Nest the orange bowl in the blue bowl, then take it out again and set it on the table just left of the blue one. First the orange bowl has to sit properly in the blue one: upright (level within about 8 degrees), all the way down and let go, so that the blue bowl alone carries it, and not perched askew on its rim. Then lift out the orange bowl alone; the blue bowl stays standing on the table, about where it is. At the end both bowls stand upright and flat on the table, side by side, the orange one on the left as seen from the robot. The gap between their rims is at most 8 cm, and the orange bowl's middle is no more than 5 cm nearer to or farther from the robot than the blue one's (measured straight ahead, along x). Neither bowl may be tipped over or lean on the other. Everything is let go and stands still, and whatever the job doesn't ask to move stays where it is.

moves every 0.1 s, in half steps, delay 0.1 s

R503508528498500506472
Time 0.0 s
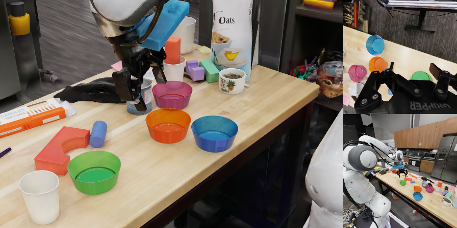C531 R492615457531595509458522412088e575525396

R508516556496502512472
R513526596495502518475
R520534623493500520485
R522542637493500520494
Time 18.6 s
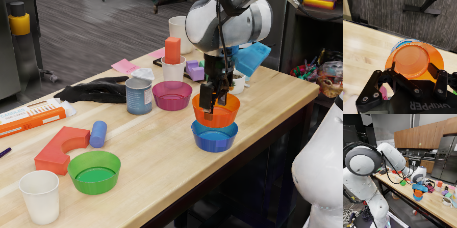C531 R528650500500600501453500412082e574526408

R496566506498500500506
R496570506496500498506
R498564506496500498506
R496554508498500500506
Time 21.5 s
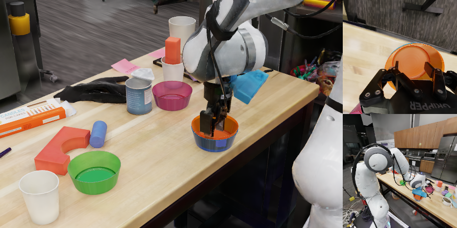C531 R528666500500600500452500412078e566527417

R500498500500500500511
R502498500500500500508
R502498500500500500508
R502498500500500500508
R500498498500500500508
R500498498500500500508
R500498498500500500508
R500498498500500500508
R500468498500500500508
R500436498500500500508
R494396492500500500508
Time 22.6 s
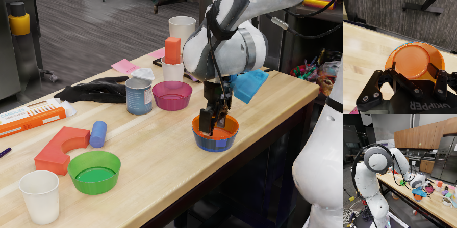C531 R528664501499600500452500412080e568527415

R490364484500500498508
R461382451500502498508
R434414422500504498508
R413454396500504496508
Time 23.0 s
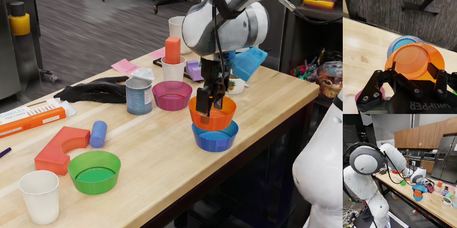C531 R520647496497600500453499412080e574526406

R405484387500502494508
R407514387500504494508
R413532390500504494508
R440556422500506496508
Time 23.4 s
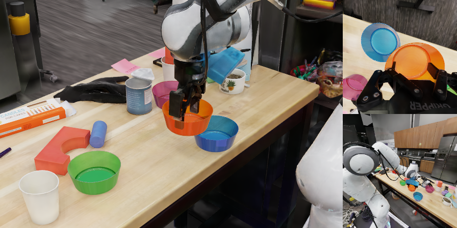C531 R506647481499600499454499411080e575525402

R463576451500506500508
R483566480500506500508
R496548496500506500508
R496526502502506500508
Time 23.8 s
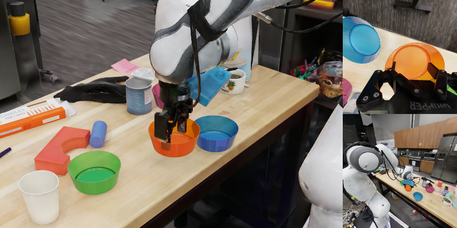C531 R502655474500600499454499411080e572525403

R496512504502506500508
R496506502502506500508
R496504502502506500508
R498504500502504500508
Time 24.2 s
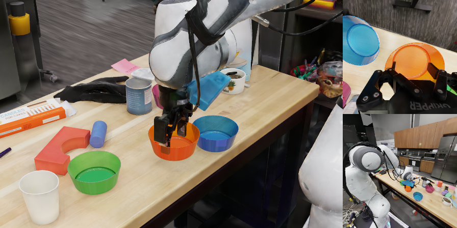C531 R501656475499600500453499412080e571525404

R500506500500502500508
R502506500500500498508
R502504502500500498508
R502502502500500500508
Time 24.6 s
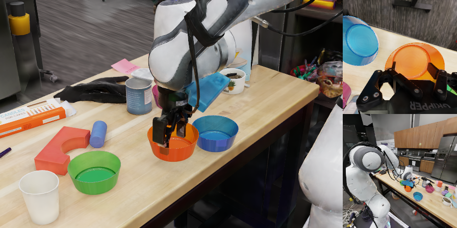C531 R501657474500600500452500412080e571525405

R502500504500500500508
R502498504500500500508
R502498502500500500508
R500498500500500500508
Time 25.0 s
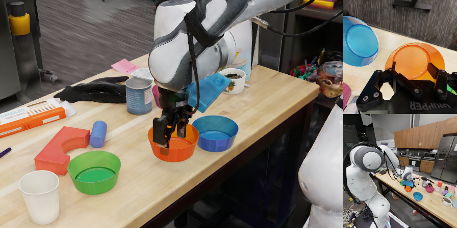C531 R501657475500600500452500412080e570525405

R500498500500498500508
R500498500500498500508
R500516500500500500508
R500530500500500500508
R500542500500500500508
R500538500500500500508
R500534498500500500508
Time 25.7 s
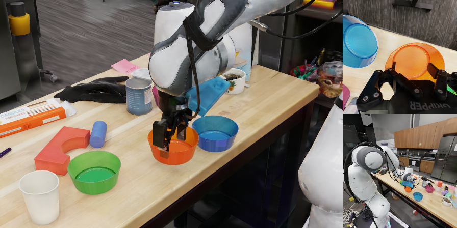C531 R501661475500600500452500412080e569526406

R500530498500500500508
R500526498500500500508
R500524498498500500508
R500520498498500500508
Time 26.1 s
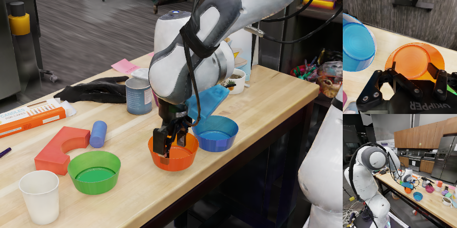C531 R501665475500600500452500412080e566526409

R498520498500500500508
R498520498500498502508
R498518498500500502508
R500514496498500500508
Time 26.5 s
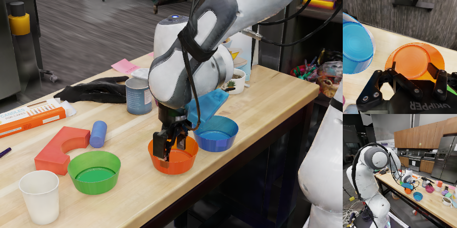C531 R501667475500600501452500412080e564526410

R500510496498500500508
R500506496498500500476
R498502498500500502476
R498502498500500502476
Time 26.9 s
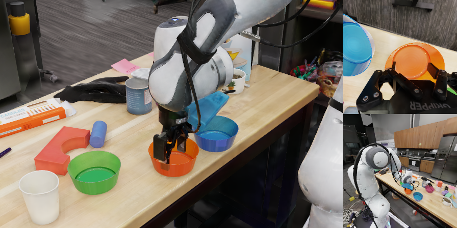C531 R502668475500600500452500412076e564527411

R498502498500498502481
R500502496498498500490
R500502496
R500500500500500500500
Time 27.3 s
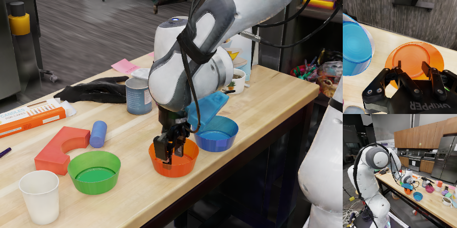C531 R501668475500600500452500412056e564526411

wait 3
R500462500
R500424500
R500380500
R504348498
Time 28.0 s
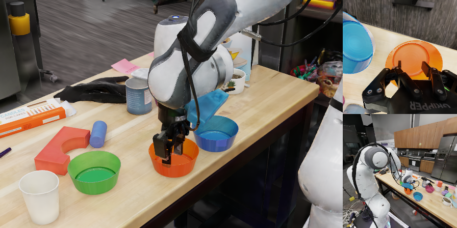C531 R500663476499600500452500412056e567526408

R506330496500500498532
R512328494500500498532
R514376494500500496530
R516426494502500496520
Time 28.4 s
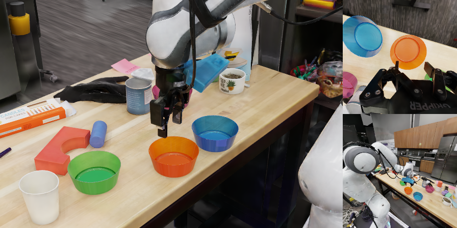C531 R499640476497600500452499412077e576525399

R516468496500502494511
R516490496500502492500
R514496498500502492500
R514496498500502492500
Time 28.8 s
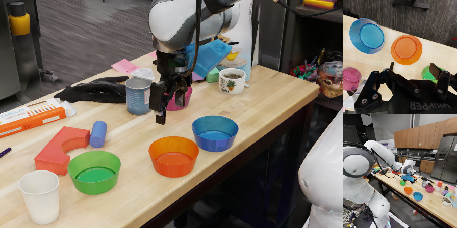C531 R500637475497600500452499412088e580526396

R510496500500502494500
R506494502
R502492504
R500492504
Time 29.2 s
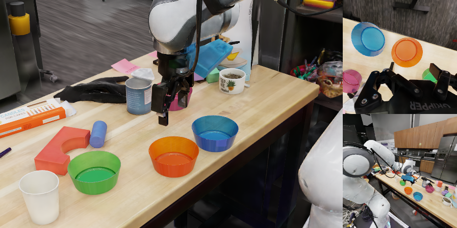C531 R501637475500600500452500412088e580526396

R500496502
hold
hold
hold
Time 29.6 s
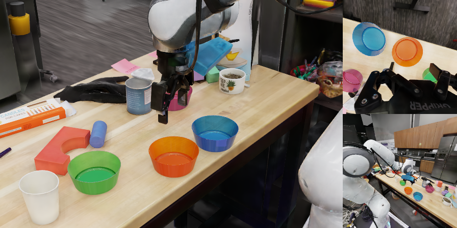C531 R501636475500600500452500413088e580526396

hold
hold
hold
hold
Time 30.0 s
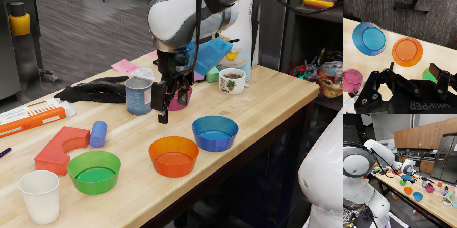C531 R501636475500600500452500413088e580526396

hold
hold
hold
hold
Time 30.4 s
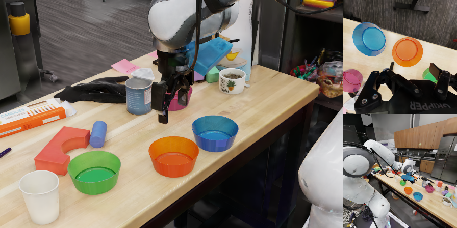C531 R501636475500600500451500413088e580526396

hold
hold
hold
hold
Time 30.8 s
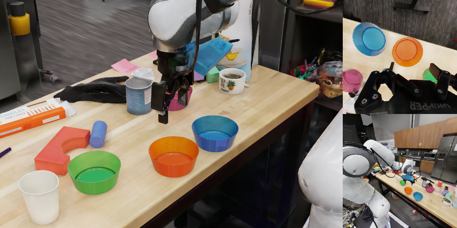C531 R501636475500600500451500413088e580526396

done
